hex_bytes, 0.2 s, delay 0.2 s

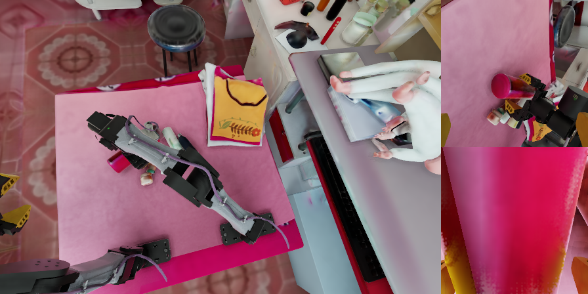R -234 743 221, -9 99 8, 69 12 -71, 84. L -449 572 49, 22 65 73, 10 -76 65, 93. Camera 776, 10 94 32, 99 -11 0

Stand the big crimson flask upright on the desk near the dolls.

7FC7F97F98008008001C1800800800800800800000
